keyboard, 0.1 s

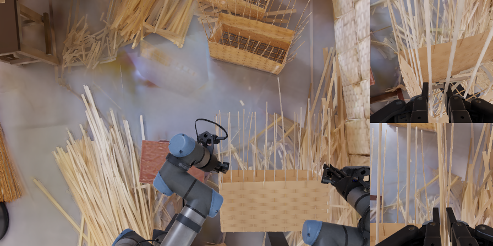R 351 1088 -166, -22 90 37, 97 22 4, 11. L -46 1072 -186, 37 84 -39, 91 -40 1, 20. Camera 1263, -18 98 0, 98 18 0

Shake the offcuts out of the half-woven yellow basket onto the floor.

R> d16 f21 k5 x11 L> d16 f22 w2 k5 x20
